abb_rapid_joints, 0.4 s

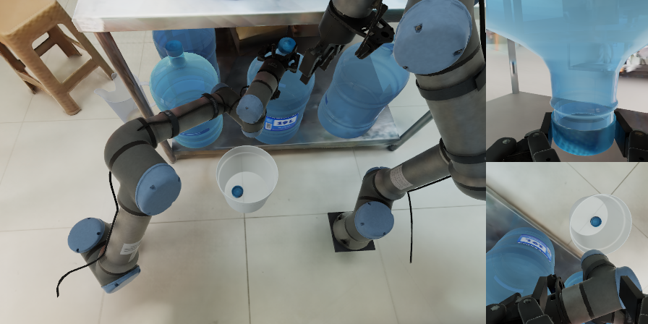R joints -29 -83 -53 -126 93 -160, 283 -223 711, 2 13 -99, -65 76 9, 68. L joints -139 -129 -70 19 110 179, 551 -213 568, 88 -48 -1, 48 88 0, 57. Camera -167 -26 1181, 43 -2 -90, -5 -100 0
T_ROB_R: MoveAbsJ [-29.3,-83.0,-53.4,-126.4,92.8,-160.3], vmax, fine, tool0;
T_ROB_R: g_MoveTo 68.4;
T_ROB_L: MoveAbsJ [-139.2,-129.2,-70.5,19.2,110.3,179.0], vmax, fine, tool0;
T_ROB_L: g_MoveTo 56.9;

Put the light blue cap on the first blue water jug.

T_ROB_R: g_MoveTo 67.6;
T_ROB_L: MoveAbsJ [-139.1,-129.7,-71.3,20.6,110.2,179.0], vmax, fine, tool0;
T_ROB_L: g_MoveTo 40.0;
